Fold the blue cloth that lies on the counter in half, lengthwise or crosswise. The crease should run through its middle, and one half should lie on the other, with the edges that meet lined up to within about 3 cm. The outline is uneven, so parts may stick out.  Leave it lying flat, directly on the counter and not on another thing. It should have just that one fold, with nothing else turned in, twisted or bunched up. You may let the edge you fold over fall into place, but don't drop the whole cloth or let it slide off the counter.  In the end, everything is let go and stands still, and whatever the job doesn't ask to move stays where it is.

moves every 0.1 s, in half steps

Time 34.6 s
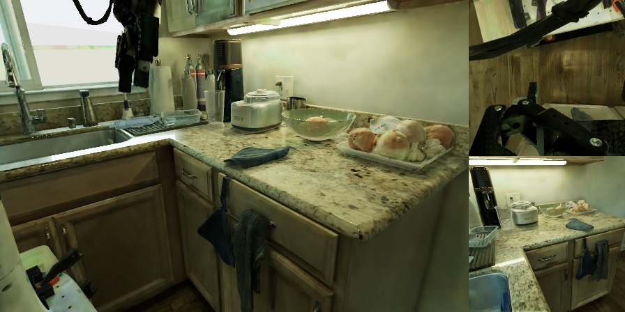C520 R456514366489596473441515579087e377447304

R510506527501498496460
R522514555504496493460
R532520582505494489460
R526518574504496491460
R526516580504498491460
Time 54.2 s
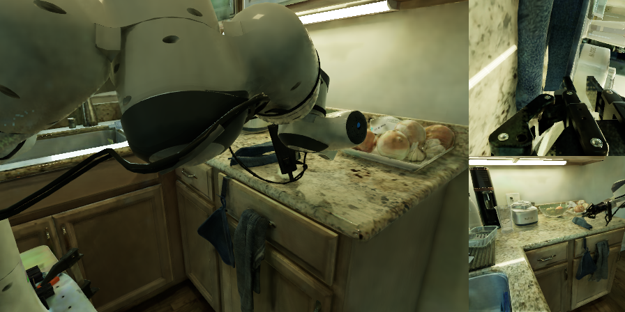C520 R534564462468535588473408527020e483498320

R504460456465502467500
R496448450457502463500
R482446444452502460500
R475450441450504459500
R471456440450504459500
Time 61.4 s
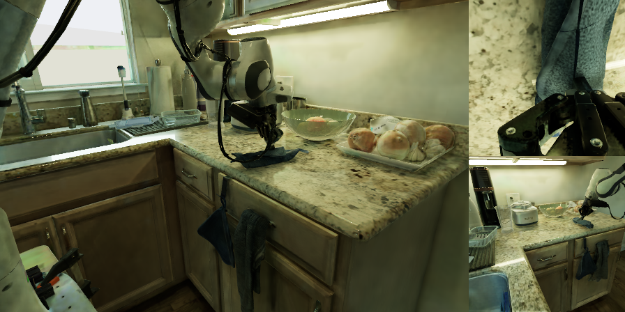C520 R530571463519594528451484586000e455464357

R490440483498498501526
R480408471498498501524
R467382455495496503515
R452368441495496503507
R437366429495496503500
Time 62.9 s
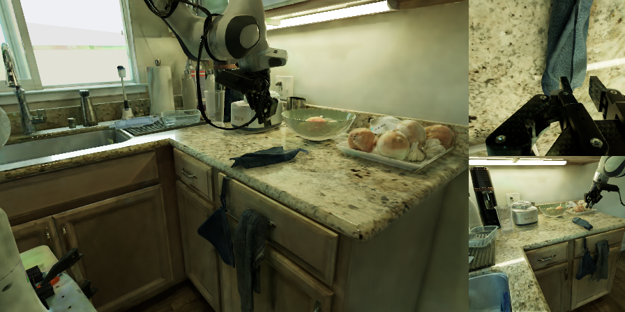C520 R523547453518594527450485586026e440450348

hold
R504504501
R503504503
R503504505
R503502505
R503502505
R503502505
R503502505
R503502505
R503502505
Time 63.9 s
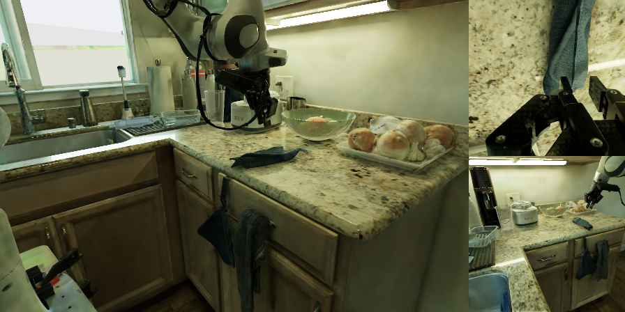C520 R523548452518595527450485586026e439450348

R503502505
R503500507
R503498507
R503498507
R503498505
R503498505
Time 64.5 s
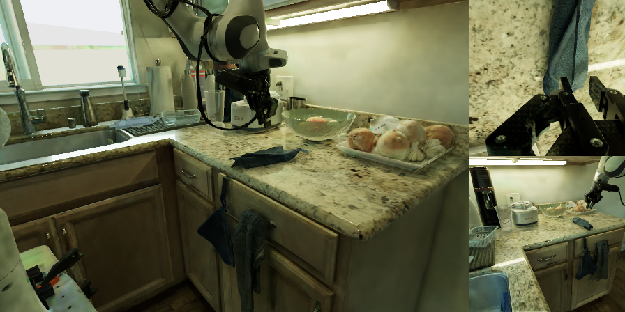C520 R523548452518595527451485586026e440450348

R501500504
hold
hold
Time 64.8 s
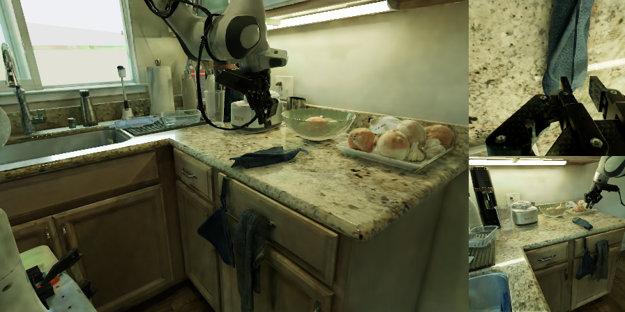C520 R523548453518595527451485586026e440450348

done
